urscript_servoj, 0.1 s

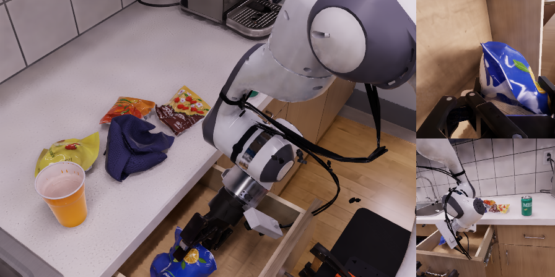R joints -15 25 2 -143 80 125 -77, 418 75 121, 18 79 -58, 14 57 81, 68. Camera 93 427 949, 43 -56 -71, -79 -61 0
servoj([-0.2694, 0.4290, 0.0362, -2.4995, 1.4012, 2.1864, -1.3356])
rq_move(57)

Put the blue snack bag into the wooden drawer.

servoj([-0.2725, 0.4619, 0.0355, -2.4839, 1.4013, 2.1816, -1.3585])
rq_move(59)
